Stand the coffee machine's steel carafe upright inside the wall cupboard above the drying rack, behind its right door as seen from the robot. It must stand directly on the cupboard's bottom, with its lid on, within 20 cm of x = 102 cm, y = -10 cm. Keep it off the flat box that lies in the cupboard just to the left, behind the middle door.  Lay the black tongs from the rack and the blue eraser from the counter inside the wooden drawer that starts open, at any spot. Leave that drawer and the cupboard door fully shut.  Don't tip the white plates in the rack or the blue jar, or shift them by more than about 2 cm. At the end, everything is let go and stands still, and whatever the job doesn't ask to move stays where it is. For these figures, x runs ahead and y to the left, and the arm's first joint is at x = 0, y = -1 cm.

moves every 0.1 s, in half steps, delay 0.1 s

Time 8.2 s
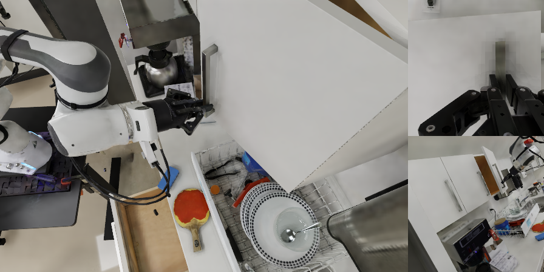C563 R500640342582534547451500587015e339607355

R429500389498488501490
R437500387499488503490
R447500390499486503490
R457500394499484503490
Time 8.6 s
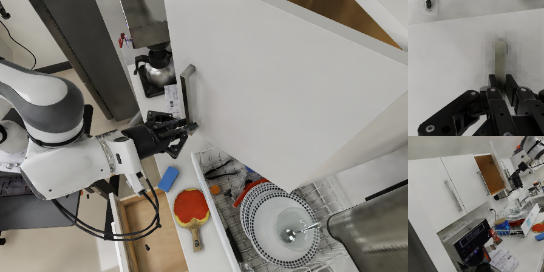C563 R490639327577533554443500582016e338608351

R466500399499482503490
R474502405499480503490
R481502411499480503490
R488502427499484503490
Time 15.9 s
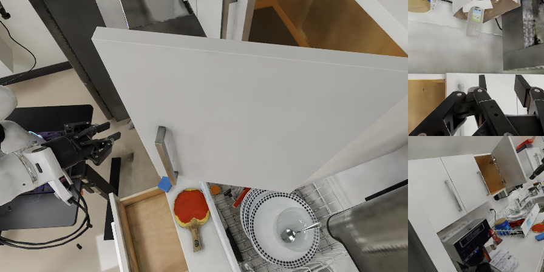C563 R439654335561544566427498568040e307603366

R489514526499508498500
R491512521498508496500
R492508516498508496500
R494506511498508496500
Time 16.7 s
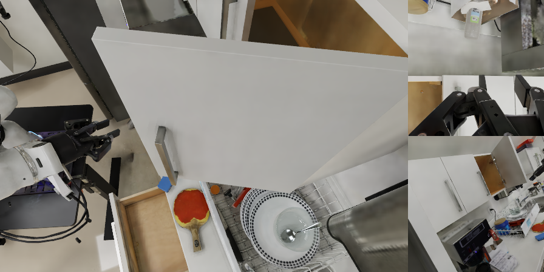C563 R438656338562545565428499569040e304603367

R497502508
R497500503
hold
hold
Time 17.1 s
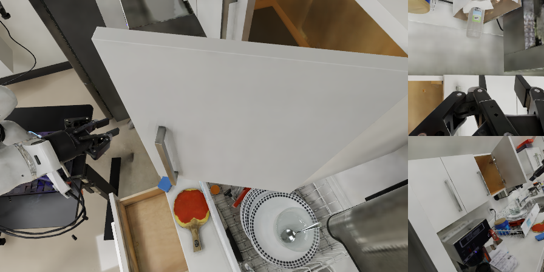C563 R437656339563544564429500571040e303603369

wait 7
R511510511500496500500e511498491
R535540550503486501500e533496476
R567584613505470502500e569494457
R593638687507454506500e614496441
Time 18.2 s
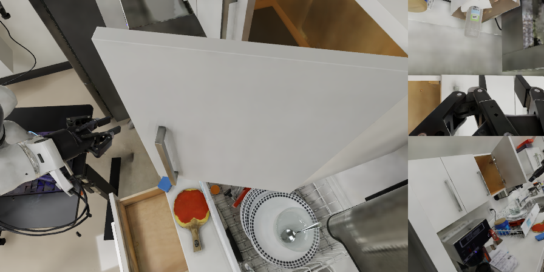C563 R440659345560543568426499567040e306603367

R577620652505464507500e602498452
R572654699507456508500e635506454
R552682751510446509500e665520465
R537640699509458505500e633520476
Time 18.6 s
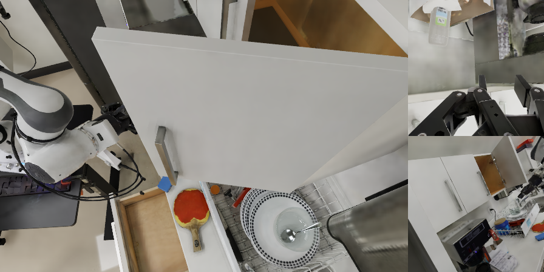C563 R449681377540542581412494547040e321604361

R513674750510450509500e660536491
R474698787511444511500e676556515
R473652720507458508500e639548519
R435678744506454510500e648564546
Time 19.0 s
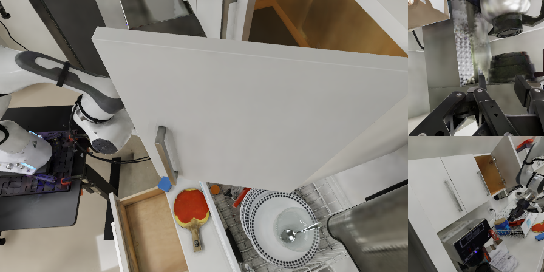C563 R445709419514539591403486521040e341608362

R399682741508454510500e640578564
R423634672507466508500e603562551
R402636669506466509500e596568562
R404618642505472507500e578564559
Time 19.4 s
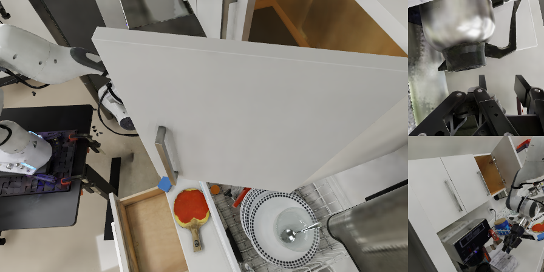C563 R429732450492536593402480500040e358617370

R420590612504478505500e557552550
R453556571503486501500e537536533
R489524532
R511502506
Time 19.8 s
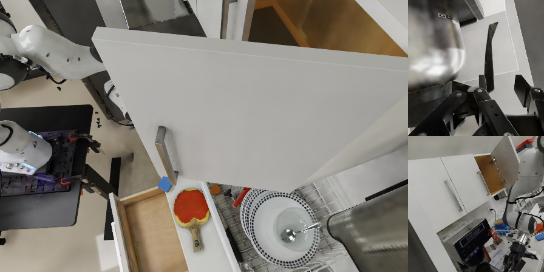C563 R417745465482534592403477489040e366623377

R516492498
R512492497
R509494496
R506496498
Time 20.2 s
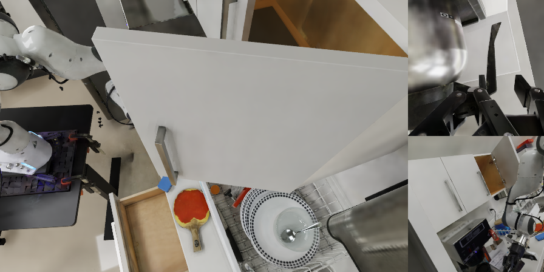C563 R418744465482534592403478490040e366624377

R504498498
hold
hold
hold
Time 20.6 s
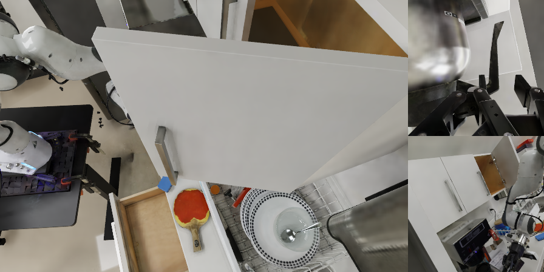C563 R419744465483534592403479490040e367624377

hold
R495506519
R493514537501496502500
R492522551
R494528559498496501500
R497528546
R499524539
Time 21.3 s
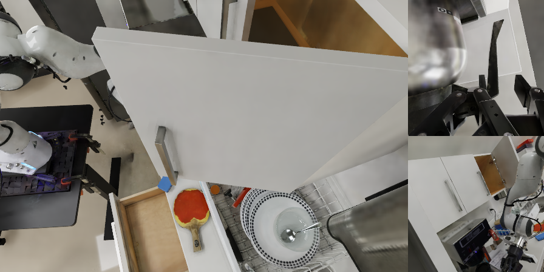C563 R417745471480534592403479487040e368626379

R501520534
R502516532
R500516532
R500514526
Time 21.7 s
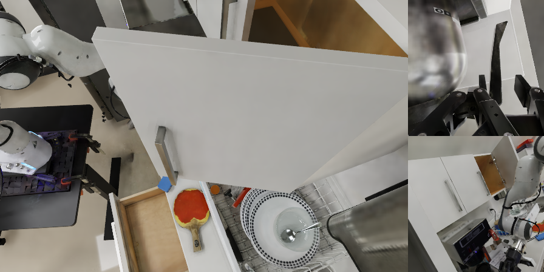C563 R417747475480534592403478487040e369628380

R499516524
R501516523
R500516522
R499516524
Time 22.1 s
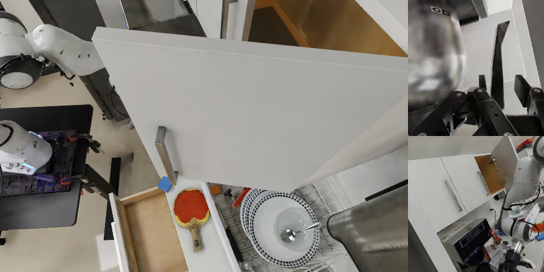C563 R416748477480534592403478487040e370629381

R497516525
R499516524
R499514520
R502512514
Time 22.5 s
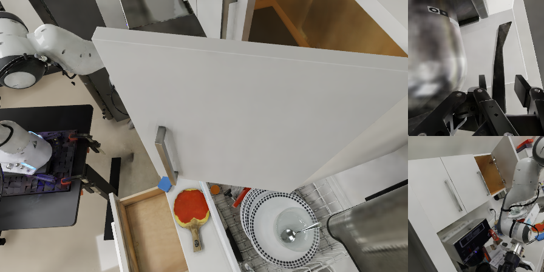C563 R416749479480534592403478487040e370629382

R503510512
R502510510
R502508510
R501508508
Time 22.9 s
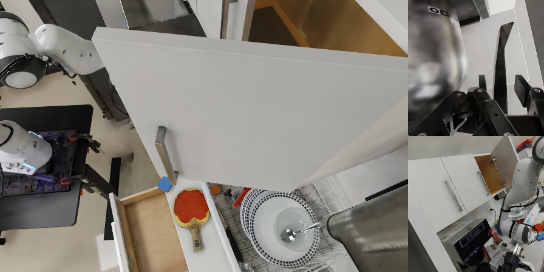C563 R416749480480534592403478487040e371630383

R500506506
R501504502
hold
R503500497
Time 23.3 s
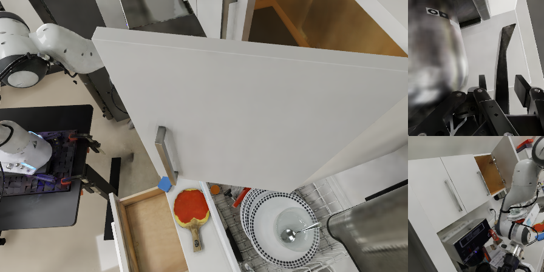C563 R416750481480534592403478487040e371630384

R503500497
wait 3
R499498498500500500461
R499498498500500500461
R499498498501500502463
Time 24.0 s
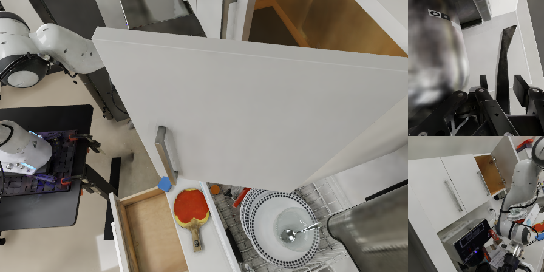C563 R416750480481535592403478488028e371630384

R498496501501498502473
R496496502501498502481
R498496501501498502484
R498496501501498502484
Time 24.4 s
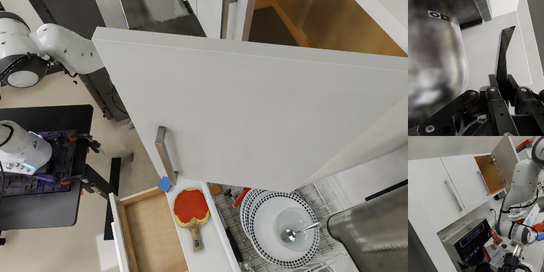C563 R416750480480535592403478488016e371630384

R498496501501498502484
R498496501
R498496501
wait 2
R495486498
R491476495498500501490
R486466493
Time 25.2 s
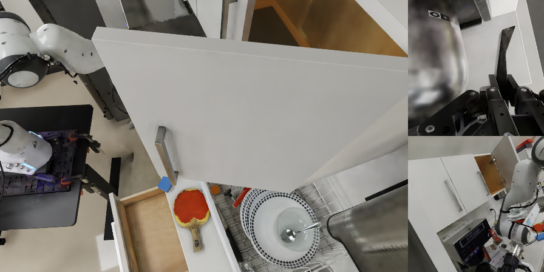C563 R416750480480535592403478487016e371630384

R483458490496500500490
R483460490
R483462490
R485466491
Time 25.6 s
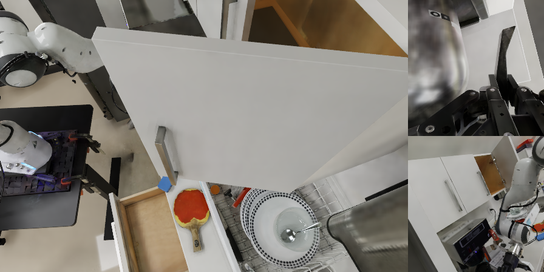C563 R416749480479535591404475488016e370629383

R488470492
R491470493
R491472495500500494490
R494472496500500494490
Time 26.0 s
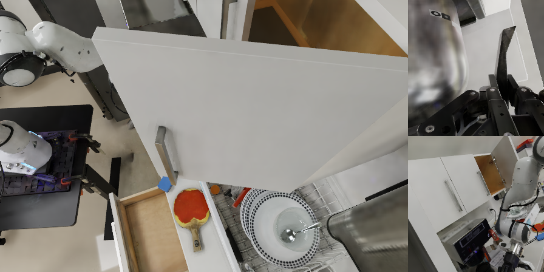C563 R415748479479536591404475488016e369628383

R497476497
R500482500
R503492501
R503498503
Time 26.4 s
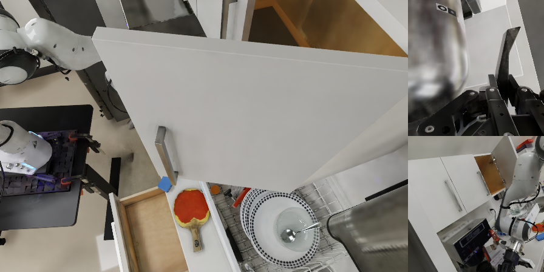C563 R414744478479537591404477487017e366625383

R504504505
R504504505
R504504505
R504504505
R506504504
R506504504
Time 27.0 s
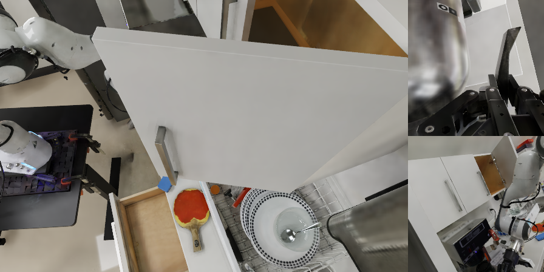C563 R414744479480537591403477487017e366625382

R505504502
R505504502
R503504503
R503504503
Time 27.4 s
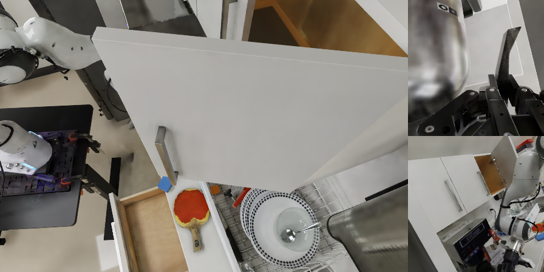C563 R414745479480537591403477488017e366625382

R505502502
R505500502
R505498502
R503498501
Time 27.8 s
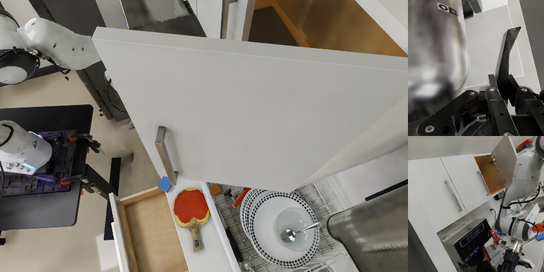C563 R414745479480536591403477488017e366626383

hold
hold
hold
R475496491500502500490
R452492483500506500490
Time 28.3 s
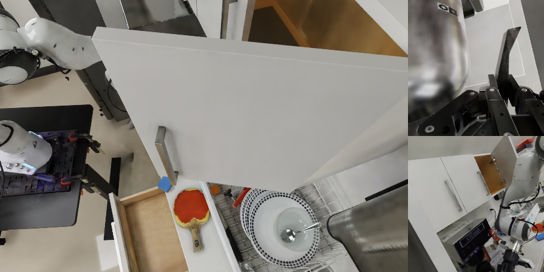C563 R414745479480536591403478488017e366625383

R424486472498508501490
R403480462498510501490
R391470456497510499490
R412468458497508497490
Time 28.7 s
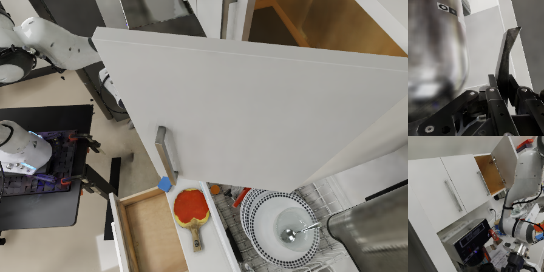C563 R405745478484534592403476492017e363622382

R412466454495508498490
R412464454495510498490
R402464451497512497490
R415468455497510497490
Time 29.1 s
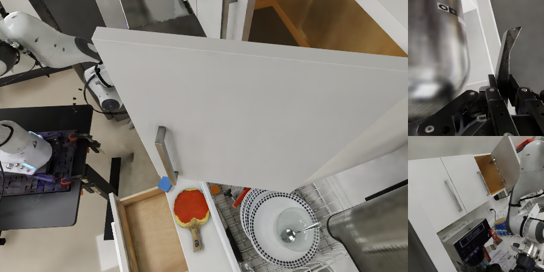C563 R393743475488535593403476497017e355617380

R417460445497508497490
R421452439497508497490
R420442431498510496490
R439446445500508496490
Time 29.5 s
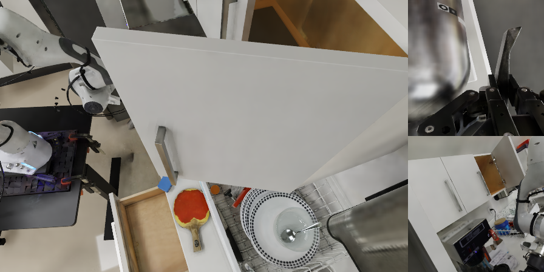C563 R383741469492537593403475501017e346611378

R471424423502504495490
R503404402
R531384380
R527402401
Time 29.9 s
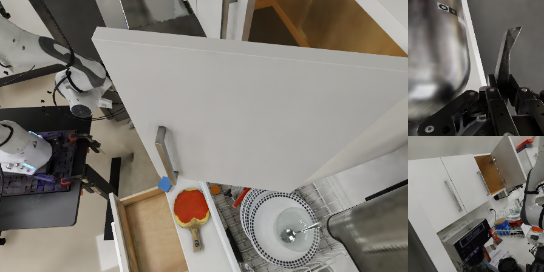C563 R382734458493538592403478502017e334606374

R526398399
R520396401503502503490
R526386394502502504490
R541376388503508503490
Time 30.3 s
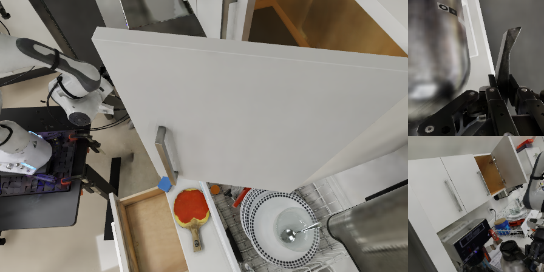C563 R390722444495538592402478503017e321603368

R548368390503512503490
R556364398503518503490
R563362405503520503490
R569360416503524503490
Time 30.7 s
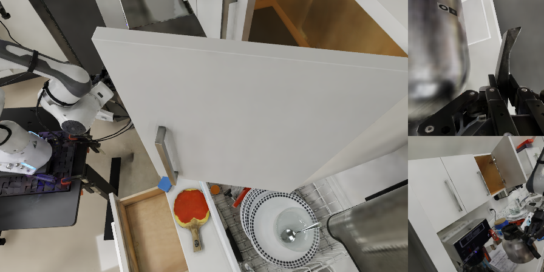C563 R401707428503538593403479512017e310603365

R574360421503526503490
R577360424503530503490
R578362425503530503490
R581364424503532503490
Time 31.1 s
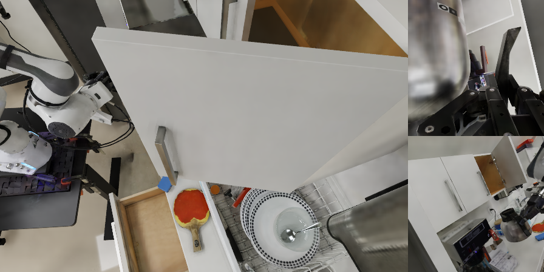C563 R414689417517537591406479526017e301603364

R585366422503534501490
R588368419501536502490
R592370418501536502490
R592370418501536502490
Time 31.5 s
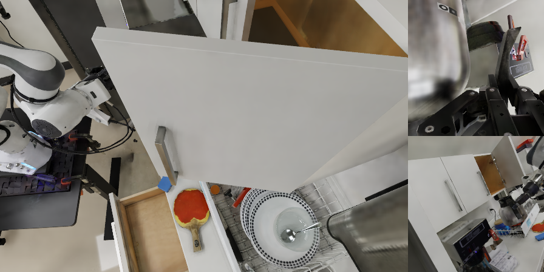C563 R427672406532536587412479542017e296604365

R594370417502536504490
R595372416502536504490
R597372413502536504490
R599374415499536503490
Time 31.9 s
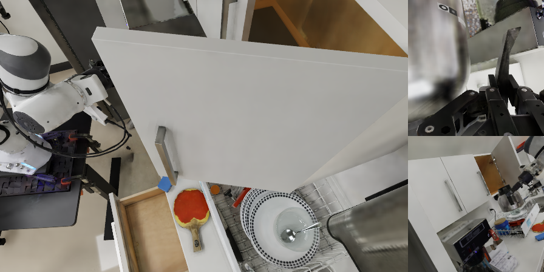C563 R441655395547536581420478556017e296604366

R603376413499536503490
R612380414500536504490
R619386415500536504490
R617406427500532504490
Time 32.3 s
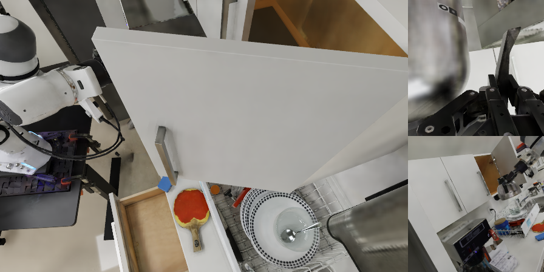C563 R453638384560536571431478569017e299604366

R614424435501528502490
R610436442501526502490
R589454453500520504490
R592458454500520504490
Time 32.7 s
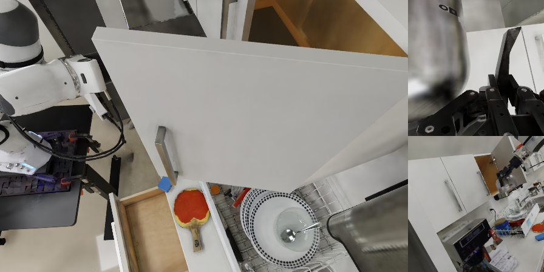C563 R466629378568536564439478576017e307603365

R596458455499520503490
R607456450500520500490
R592462456500518500490
R599468456500518500490
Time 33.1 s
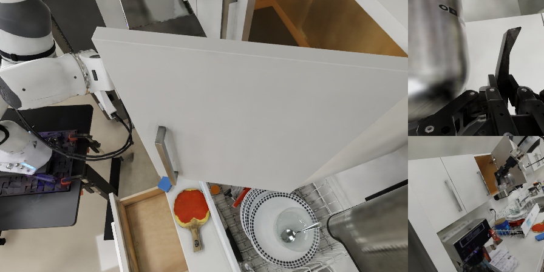C563 R477624374572536560445477580017e315603364

R606474457499518503490
R615474458498518501490
R599476462500516500490
R603480462500516500490
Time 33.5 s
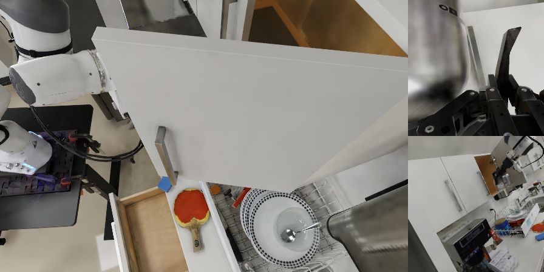C563 R488623371575536555450477583017e324604362

R610482462500516500490
R619482463500516500490
R603484467499514498490
R608484469499514498490
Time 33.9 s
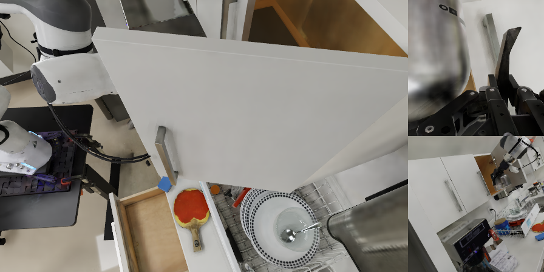C563 R500622368577537552454476586017e335606360

R613486469499516498490
R621484468499518498490
R606484474498516496490
R609486477498514496490
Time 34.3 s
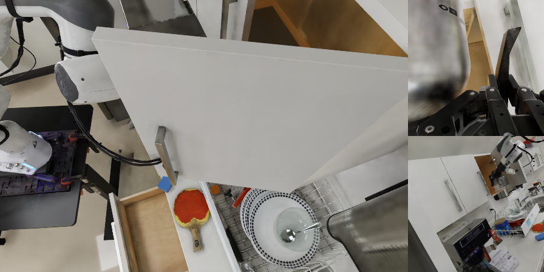C563 R512623365580537548459476588017e346610358

R614486478498514496490
R621486475498516496490
R603486478497514497490
R608494484497512497490
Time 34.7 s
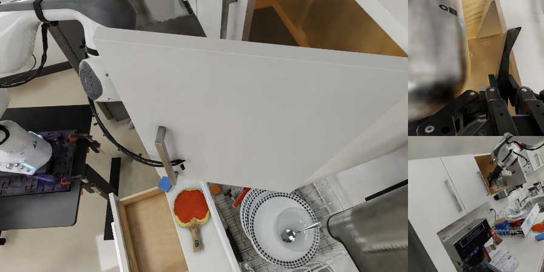C563 R524623363581538545462475589017e357616357

R610498490496512495490
R604498495498510494490
R600504501498508494490
R591506502496506495490
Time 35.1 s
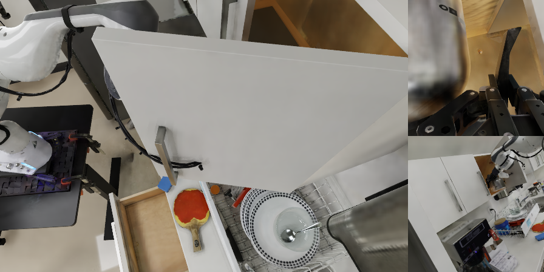C563 R535624363583537542465475590017e368625357

R581506504496504495490
R567504505494504496490
R552508507495504498490
R540514508
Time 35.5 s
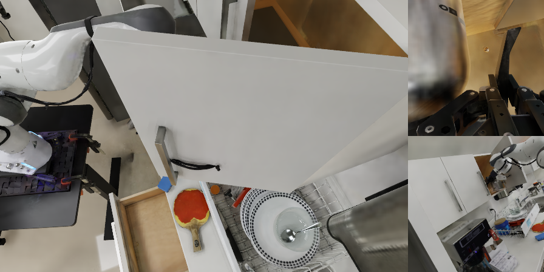C563 R543625363583536541466475591017e377635357

R532518509
R525518507
R517522506
R515528505
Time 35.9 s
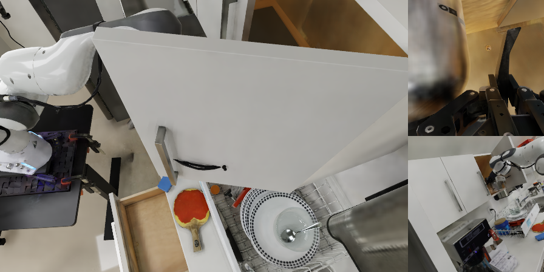C563 R546626363584535541465476591017e381640357

R513532506
R513538506
R513538506
R510538504
R510536504
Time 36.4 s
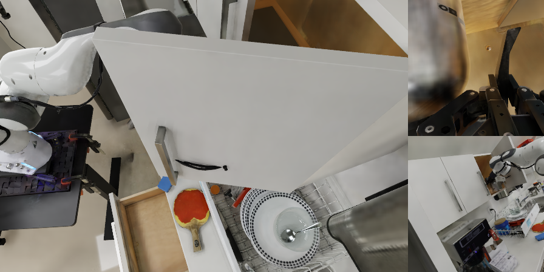C563 R546626363584535541465477591017e381640357

R512536504
R512536504
R512536504
R510532503
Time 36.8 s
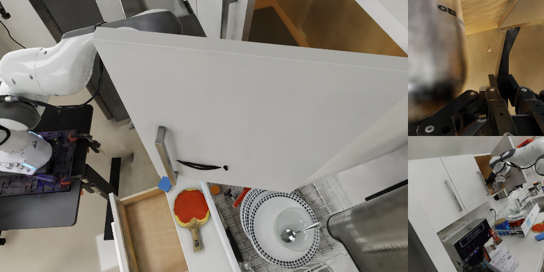C563 R546627364584536541465477591017e381641357

R508524499
R505514496
R500506496
R500502494
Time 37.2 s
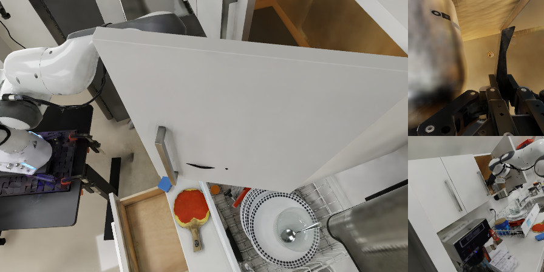C563 R547630365584536540466478592016e382641358

R500502494
R500502494
R498502496
hold
hold
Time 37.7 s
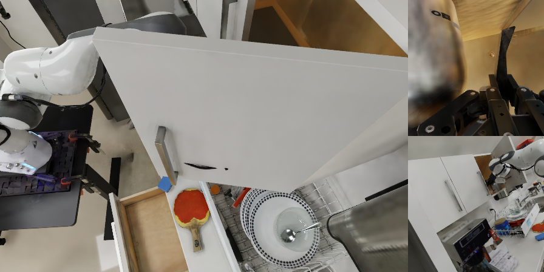C563 R547630364584537539467478592016e382641358

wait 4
R500502500500498500518
R500502500500498500518
R500502500500498500518
R499502503500498500510
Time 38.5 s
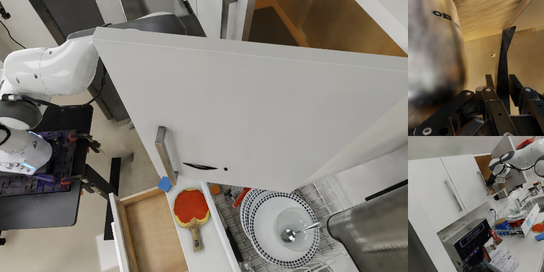C563 R547630363584537539467478592032e382641358

R498502505
R499502507
R499502507
R498502505
R500502504
R500500504
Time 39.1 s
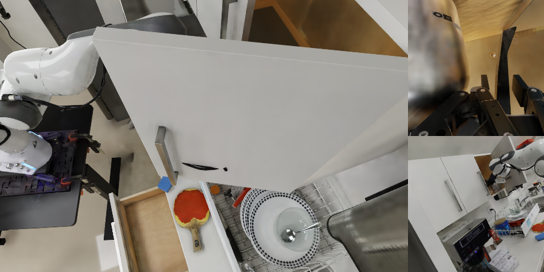C563 R547631364584537539467477592034e382641358

hold
hold
R492494497
R484492492
